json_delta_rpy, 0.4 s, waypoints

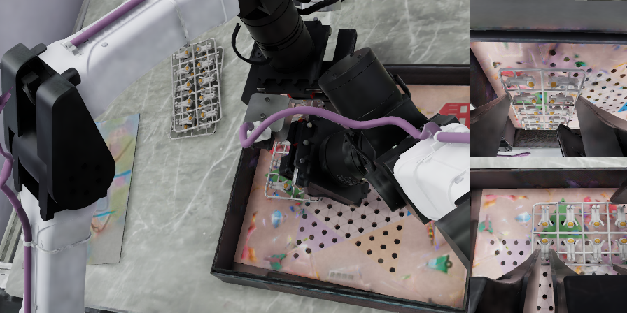R 263 49 56, 3 85 -53, 100 -2 1, 11. L 358 72 49, -1 0 -100, -5 -100 0, 76. Camera 2 -200 718, 36 44 -82, 21 -90 -39

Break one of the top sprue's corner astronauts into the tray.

{"right": {"position": {"x": 1.9, "y": -5.8, "z": 33.4}, "grip": 0.00}, "left": {"position": {"x": 0.2, "y": 0.2, "z": 0.2}, "rotation": {"roll": 0.0, "pitch": -0.1, "yaw": -0.2}, "grip": 0.41}}
